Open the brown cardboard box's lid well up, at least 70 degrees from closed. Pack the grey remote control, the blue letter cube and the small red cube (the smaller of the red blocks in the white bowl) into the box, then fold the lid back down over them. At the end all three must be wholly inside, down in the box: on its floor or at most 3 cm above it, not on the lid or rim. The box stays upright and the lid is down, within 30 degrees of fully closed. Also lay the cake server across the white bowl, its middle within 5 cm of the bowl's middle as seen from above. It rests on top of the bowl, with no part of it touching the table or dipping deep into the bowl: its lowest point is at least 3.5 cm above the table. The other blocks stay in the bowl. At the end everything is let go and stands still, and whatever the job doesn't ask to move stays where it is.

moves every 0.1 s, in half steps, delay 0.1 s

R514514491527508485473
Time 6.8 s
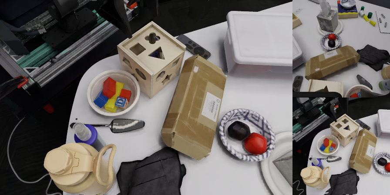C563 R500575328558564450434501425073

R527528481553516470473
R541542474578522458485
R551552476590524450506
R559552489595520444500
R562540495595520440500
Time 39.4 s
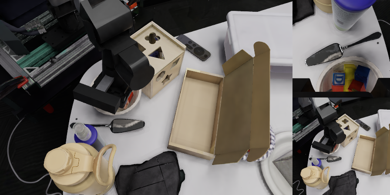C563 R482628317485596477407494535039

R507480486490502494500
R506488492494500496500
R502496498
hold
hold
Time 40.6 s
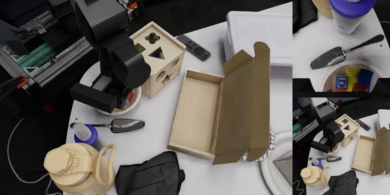C563 R483629315489595472407500537039

R500548500
R500540500
R500536500
R500536500
R500538502
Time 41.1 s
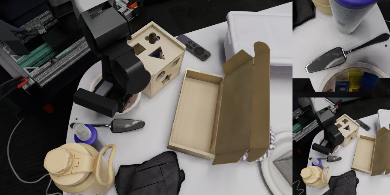C563 R483634314489595471407501537039

R500538502
R498532504
R498526504
R498520504
R498520504
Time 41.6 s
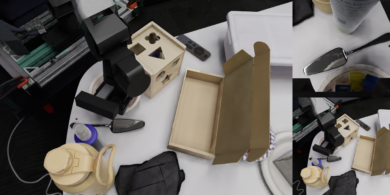C563 R483637314489595471407501538039

R498518504
R498520504
R498518504
R498516504
R498514504
R498504504
R498494504
R498494504
R498494504
R498494504
R498494504
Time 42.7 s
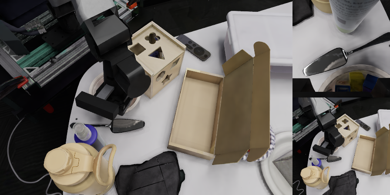C563 R483637314489595471408501538039

R498496504
R498496504
R500496502
hold
hold
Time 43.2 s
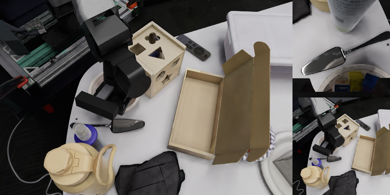C563 R483637315488596473408499539039

hold
hold
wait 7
R502498498498500500461
R502498498498500500461
R502498498498500500474
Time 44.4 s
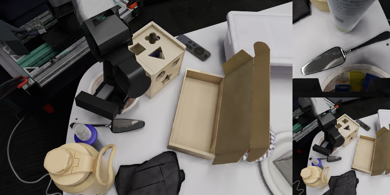C563 R483637315488596473408499539026

R500498498498500500475
R500498498498500500475
R500498498498500500475
R500468498
R500440498
R502398496
R502370496
